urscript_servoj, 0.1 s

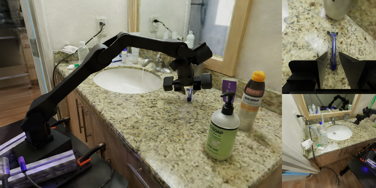R joints -40 141 129 -50 -20 -54, 488 -329 24, 56 -2 -83, 28 -94 20, 31. Camera -247 -564 376, 75 49 -44, 55 -83 1
servoj([-0.6909, 2.4674, 2.2479, -0.8665, -0.3448, -0.9502])
rq_move(163)

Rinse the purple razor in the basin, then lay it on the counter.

servoj([-0.6875, 2.4882, 2.2723, -0.8687, -0.3436, -0.9481])
rq_move(255)
